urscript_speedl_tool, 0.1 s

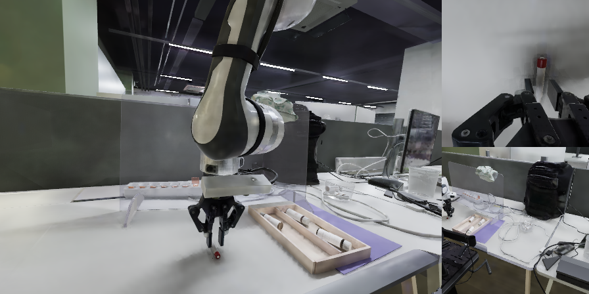R 1 266 408, 0 100 0, -95 0 -32, 26. Camera 290, 1 10 99, 100 -5 0

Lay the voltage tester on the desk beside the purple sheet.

speedl(in_tool([-0.002, 0.002, -0.217, 0.00, 0.00, 0.00]), a=5)
rq_move(180)
